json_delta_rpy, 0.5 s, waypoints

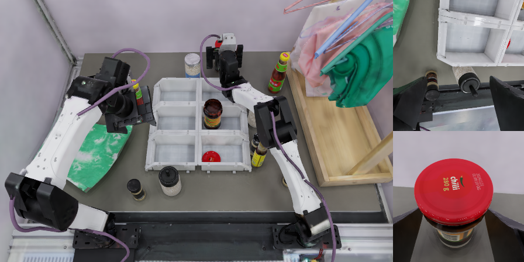R 696 -75 81, 99 6 -14, 6 -100 1, 86. L 277 194 226, 36 -18 -92, 13 -96 24, 86. Camera -166 7 969, 49 2 -87, 0 -100 -2

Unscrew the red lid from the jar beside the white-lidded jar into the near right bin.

{"right": {"rotation": {"roll": 0.2, "pitch": 0.1, "yaw": -0.3}, "grip": 0.19}, "left": {"position": {"x": 0.1, "y": 0.9, "z": -0.4}, "rotation": {"roll": 0.1, "pitch": -0.1, "yaw": 0.2}, "grip": 1.00}}
